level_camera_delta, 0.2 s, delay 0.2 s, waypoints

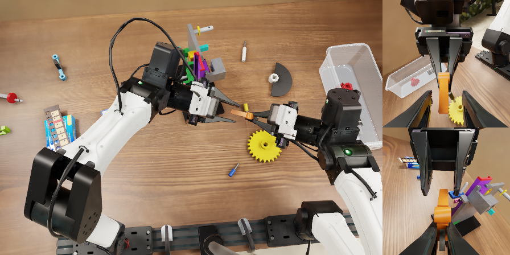R 134 656 287, -89 26 37, 27 -36 89, 9. L 86 636 290, 96 20 -22, -28 37 -89, 33. Camera 891, -1 93 37, 100 1 0

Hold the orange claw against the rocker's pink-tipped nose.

R500500501499500500491 L501504505501497503501
